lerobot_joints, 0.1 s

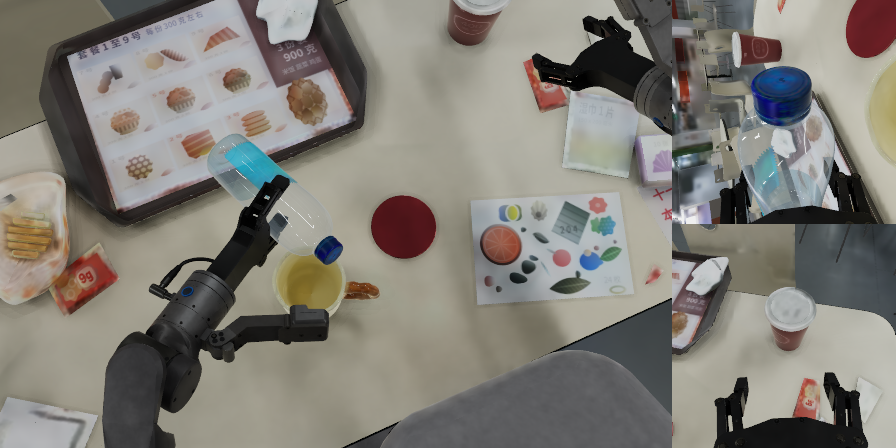R joints -7 17 24 -116 -10 54 48, 464 -330 215, 78 21 -58, 27 -96 2, 72. L joints 8 33 18 -112 53 -22 -27, 414 56 165, 58 -73 -37, -34 20 -92, 65. Camera 131 93 1134, 24 -9 -97, -36 -93 0
{"right_j1.pos": -6.9, "right_j2.pos": 17.1, "right_j3.pos": 23.8, "right_j4.pos": -116.2, "right_j5.pos": -10.1, "right_j6.pos": 54.4, "right_j7.pos": 48.4, "right_grip.pos": 100, "left_j1.pos": 8.4, "left_j2.pos": 33.0, "left_j3.pos": 18.0, "left_j4.pos": -111.5, "left_j5.pos": 53.1, "left_j6.pos": -21.9, "left_j7.pos": -27.0, "left_grip.pos": 90}

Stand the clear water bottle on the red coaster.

{"right_j1.pos": -6.9, "right_j2.pos": 17.1, "right_j3.pos": 23.8, "right_j4.pos": -116.2, "right_j5.pos": -10.1, "right_j6.pos": 54.4, "right_j7.pos": 48.4, "right_grip.pos": 100, "left_j1.pos": 1.7, "left_j2.pos": 30.2, "left_j3.pos": 19.7, "left_j4.pos": -111.1, "left_j5.pos": 42.6, "left_j6.pos": -19.2, "left_j7.pos": -40.5, "left_grip.pos": 34}
